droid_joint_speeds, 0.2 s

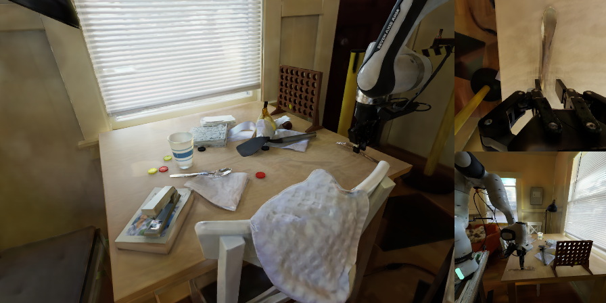R joints 10 14 -21 -155 19 169 -12, 383 -111 26, 1 -2 -100, 29 96 -1, 30. Camera 167 734 441, 64 -61 -47, -71 -70 -6

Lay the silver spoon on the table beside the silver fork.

[0.13, 0.04, 0.18, 0.12, 0.02, -0.01, 0.04, 0.66]
